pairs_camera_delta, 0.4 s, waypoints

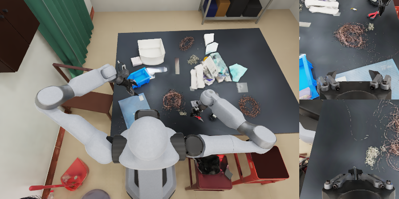R 328 133 1245, -16 49 86, -24 -86 44, 5. L -88 -67 1169, 55 33 77, 11 88 -46, 82. Camera 1231, -1 -46 -89

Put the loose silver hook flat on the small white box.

R: position x=+117 y=-21 z=-5 rotation rx=+0.2 ry=+12.2 rz=+24.1 grip=-3 | L: position x=+0 y=+0 z=+0 grip=+1
